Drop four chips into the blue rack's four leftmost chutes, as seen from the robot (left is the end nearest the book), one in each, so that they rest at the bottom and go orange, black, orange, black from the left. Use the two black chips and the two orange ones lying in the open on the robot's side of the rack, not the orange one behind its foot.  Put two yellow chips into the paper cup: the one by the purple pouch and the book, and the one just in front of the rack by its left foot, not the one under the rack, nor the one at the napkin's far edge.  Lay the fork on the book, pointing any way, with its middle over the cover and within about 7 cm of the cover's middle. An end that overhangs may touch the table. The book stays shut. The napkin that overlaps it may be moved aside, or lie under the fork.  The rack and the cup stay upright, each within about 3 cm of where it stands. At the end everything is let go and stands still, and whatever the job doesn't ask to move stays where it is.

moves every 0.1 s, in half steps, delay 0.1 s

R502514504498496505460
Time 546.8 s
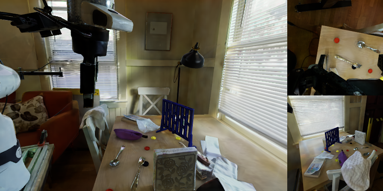C513 R465528337485598517475480595088e356444328

R502528510493492509460
R505554517490488513462
R510576524489486515472
R514578522488488514481
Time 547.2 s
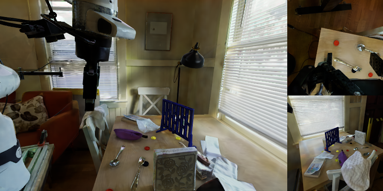C513 R464531339481597515473480594062e360442329

R516586522486486514491
R516588522485484515500
R516592522483482516500
R515572515486484512500
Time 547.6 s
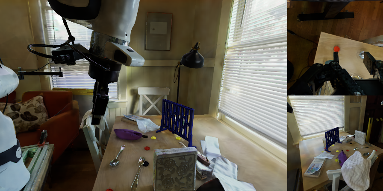C513 R465544344473596508469483594048e371439331

R515574515486484512500
R517576515484482513500
R520582518482480514500
R519566514485484511500
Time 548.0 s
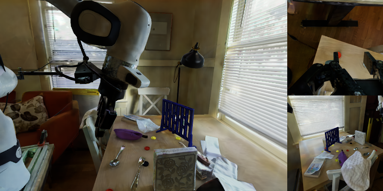C513 R466555347465594500464486592048e383437335

R522570517485484511500
R524574516483484511500
R526582520482482514500
R523566514483486511500
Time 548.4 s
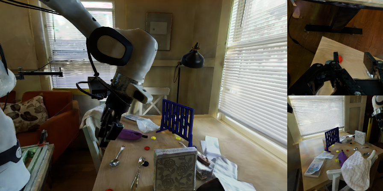C513 R467566351460591492457489590048e396437340

R524570516483484511500
R527576517481484512500
R526584522479482513500
R525568518482486510500
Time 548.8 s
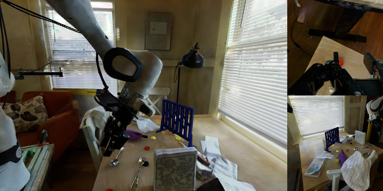C513 R468577354455587483451492587048e409440347

R526574520482486510500
R526578520482488508500
R526586522480486508500
R524570516483490507500
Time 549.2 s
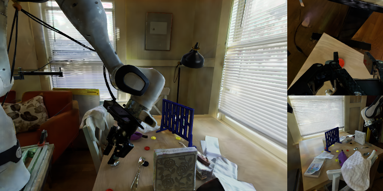C513 R469588358451583474445494583048e421445354

R521576515482486508500
R520580511480484508500
R519582509478482509500
R512580504480484508500
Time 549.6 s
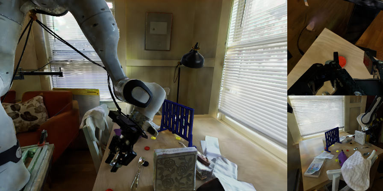C513 R470599360449578464439497579048e431453362

R510572498482486508500
R508560492485488506500
R509546490488490503500
R510532492489494500500
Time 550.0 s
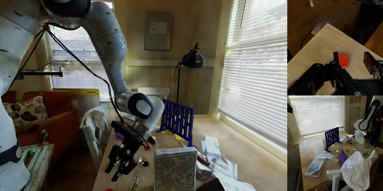C513 R469609360448573455433498575048e439461368

R508524492493496499500
R507520495495498498500
R507520495494498496500
R507520495496498495500
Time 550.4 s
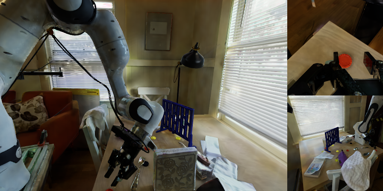C513 R469613359448571453432499573048e442465370

R506520493496498495500
R505518496
R505512496
R507508497
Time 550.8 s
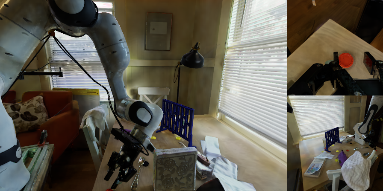C513 R468616359448571452432499573048e443466371

R507504497
R507502497
R507502497
R507502497
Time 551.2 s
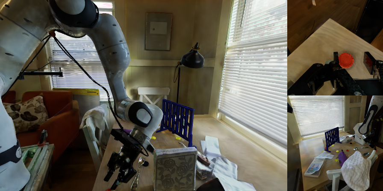C513 R468616359448571452432499573048e443466371

R506500500
hold
hold
hold
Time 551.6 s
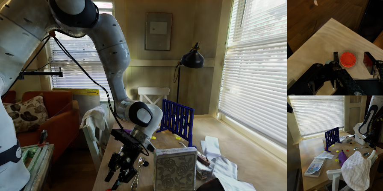C513 R469616358449571451432501573048e443466371

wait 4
R496512495
R494520490
R493522488
R491524489
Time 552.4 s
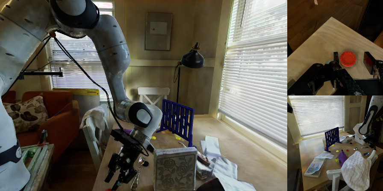C513 R469617358450571451431502573048e443467371

R493522488
R494520490
R496512491
R498510490
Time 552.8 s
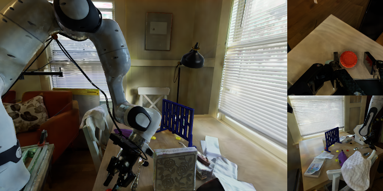C513 R468621358450571450431502572048e445469372

R499508492
R499508492
R499510492
R501508491
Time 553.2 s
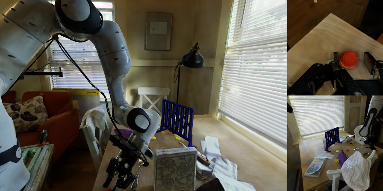C513 R467622357450571450431502572048e445470372

R501506493
R501506493
R501506493
R501506493
R501506493
R501506493
R501506493
R501496493
R501488493
R501492493
R501496493
R500496496
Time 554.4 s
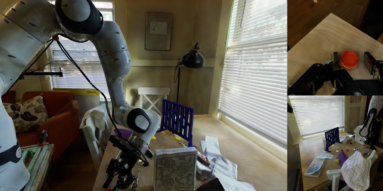C513 R467622357450571450431502573048e446470372

R501496497
R501496497
R501496497
R501496497
R501496497
R501496497
R501496497
R500492496
R498488496
R499492498
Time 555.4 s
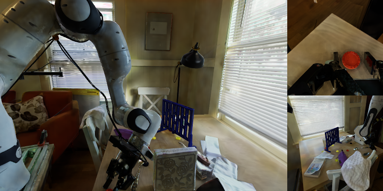C513 R468622356449571451432502573048e446470372

R498496501
R497496503
R497496503
R497496503
R497496503
R497496503
R497496503
R497496503
R497496503
R495492504
R495486504
R495492504
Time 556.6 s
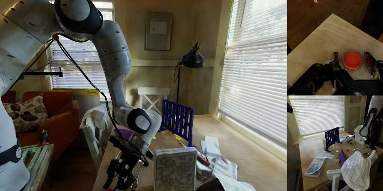C513 R468622356450571451432502573048e446470372

R494498502
R494500500
R493502499
R496502500
R496502500
R496500500
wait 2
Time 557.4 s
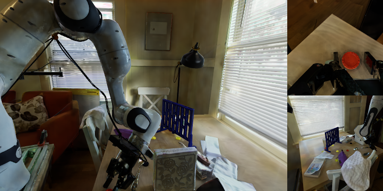C513 R468622356450571451432502573048e445469372

hold
hold
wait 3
R500500500501502502460
R500500500501502502460
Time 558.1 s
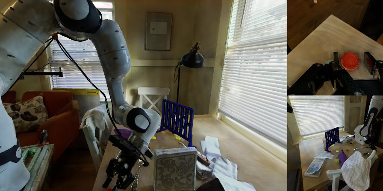C513 R467622356450571451431502573047e445469372

R500500500501502502460
R500500500500502500464
R500500500500502500471
R500500500500502500471
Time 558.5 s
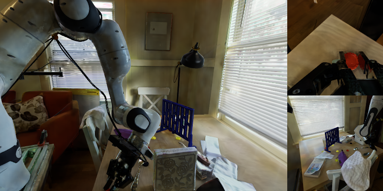C513 R467622356450571451431501573029e445469372

R500500500500502500471
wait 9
R504484505502500499490
R510468509505500496490
R522440526512502486490
R531416537519504479490
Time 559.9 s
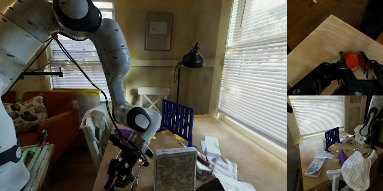C513 R468620357450572452432502573029e444468371

R544402564526504474490
R553400586531504470490
R552414593529502471490
R546432589527502471490
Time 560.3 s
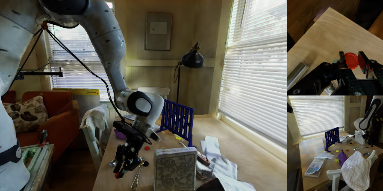C513 R477608366458582462435502576029e437458367

R540448581523502473490
R524470557518500480490
R525472555516500480490
R529472559518502480490
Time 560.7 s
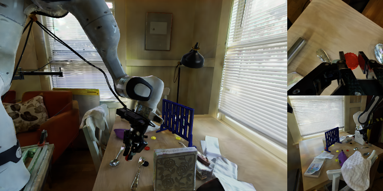C513 R484599378468590472436501577029e430452364

R536464570519504477490
R528470558514502481490
R529464559514502481490
R534464566515504479490
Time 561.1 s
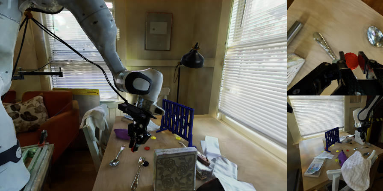C513 R490594386476595480437501578029e427450363

R540460574518504475490
R532468560513504479490
R533466564513504479490
R536464570515506479490
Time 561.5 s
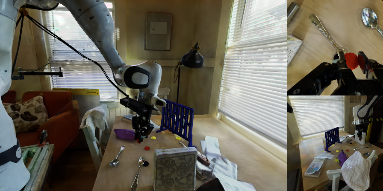C513 R496589395485598488438500578029e424448362

R543460577516506476490
R533468564514506481490
R534466566513506479490
R537464569515506479490
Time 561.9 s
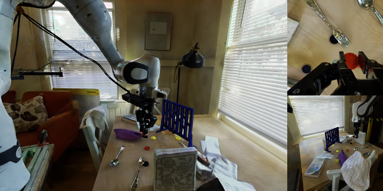C513 R502583404494600495439500579029e421447361

R543460577516506476490
R531468565512504482490
R533466569514504481490
R537464573515506479490
